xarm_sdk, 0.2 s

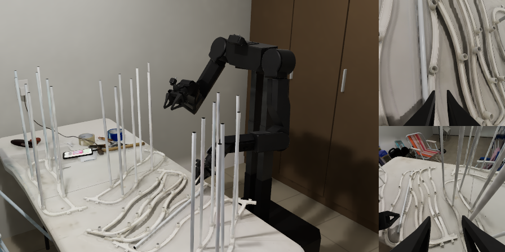R 429 -91 348, 84 30 -45, 33 -94 -2, 42. L 461 184 71, 62 -12 -77, 32 -86 40, 16. Camera 1376 1486 921, -53 -78 -34, -83 56 0
right.set_servo_cartesian([429.1, -90.9, 347.7, -177.8, -63.2, 17.4])
right.set_gripper_position(356)
left.set_servo_cartesian([460.5, 183.6, 71.0, 152.8, -29.8, 34.7])
left.set_gripper_position(135)

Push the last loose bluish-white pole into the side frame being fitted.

right.set_servo_cartesian([425.4, -74.5, 371.2, -176.7, -65.1, 19.6])
right.set_gripper_position(359)
left.set_servo_cartesian([468.6, 194.7, 73.0, 150.8, -28.8, 39.4])
left.set_gripper_position(134)
